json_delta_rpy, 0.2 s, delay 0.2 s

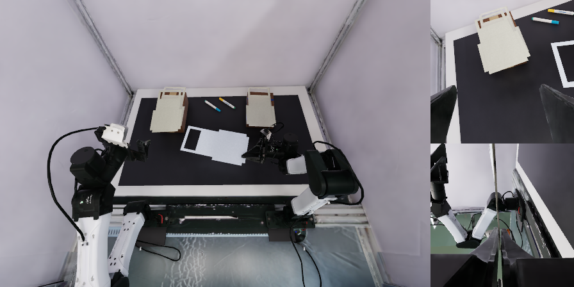R 246 -125 137, 21 97 -8, 3 -9 -100, 2. L 229 291 314, 97 -20 -16, -23 -95 -20, 93. Camera -101 -15 855, 49 3 -87, 1 -100 -3

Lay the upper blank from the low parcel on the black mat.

{"right": {"position": {"x": 0.8, "y": 10.3, "z": -18.5}, "rotation": {"roll": -1.3, "pitch": 0.7, "yaw": 2.6}, "grip": 0.00}, "left": {"position": {"x": 0.0, "y": 1.8, "z": -2.2}, "rotation": {"roll": 0.7, "pitch": 0.6, "yaw": 0.6}}}
